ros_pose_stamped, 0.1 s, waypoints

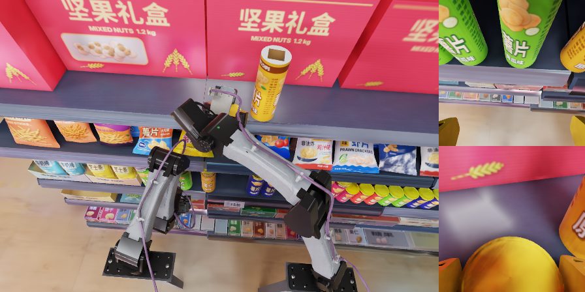R 401 38 629, 88 -33 -33, -33 -94 8, 71. L 290 240 156, 68 5 -73, 7 -100 0, 83. Camera -85 46 1173, 55 2 -84, 7 -100 2
right_pose: {position: {x: 0.4009, y: 0.0375, z: 0.6289}, orientation: {x: 0.807, y: -0.112, z: 0.566, w: 0.129}}
right_gripper: {position: 0.0708}
left_pose: {position: {x: 0.2902, y: 0.2400, z: 0.1560}, orientation: {x: -0.930, y: -0.033, z: -0.366, w: 0.014}}
left_gripper: {position: 0.0828}

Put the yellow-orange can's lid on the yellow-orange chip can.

right_pose: {position: {x: 0.3604, y: 0.0346, z: 0.6839}, orientation: {x: 0.801, y: -0.121, z: 0.574, w: 0.118}}
right_gripper: {position: 0.0601}
left_pose: {position: {x: 0.2898, y: 0.2404, z: 0.1558}, orientation: {x: -0.928, y: -0.037, z: -0.370, w: 0.014}}
left_gripper: {position: 0.0825}
